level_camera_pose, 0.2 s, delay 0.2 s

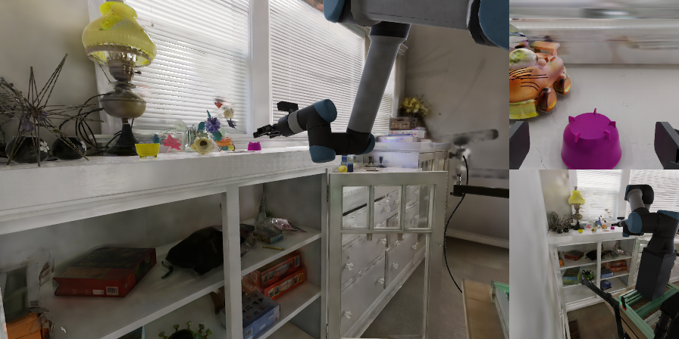R 35 -27 989, -69 24 69, 71 1 71, 85. Camera 421, 0 11 99, 100 2 0
R509493497431524569571501571085

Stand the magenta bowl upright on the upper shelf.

R508495498431524569571501571085
